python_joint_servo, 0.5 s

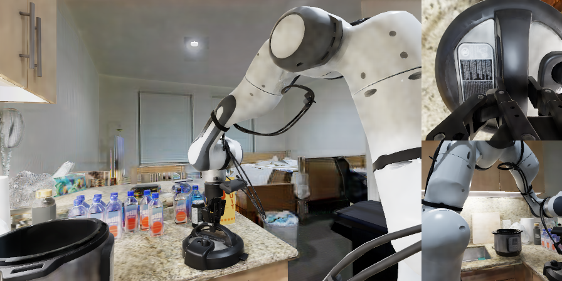R joints -4 14 -10 -122 6 135 -29, 554 -134 90, 0 0 -100, -21 98 0, 31. Camera 33 418 396, 70 -72 1, -72 -70 -2
arm.servo_j([-0.073, 0.239, -0.169, -2.123, 0.103, 2.361, -0.502])
arm.gripper.move(0.031)

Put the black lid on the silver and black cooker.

arm.servo_j([-0.073, 0.190, -0.171, -2.099, 0.091, 2.290, -0.494])
arm.gripper.move(0.000)
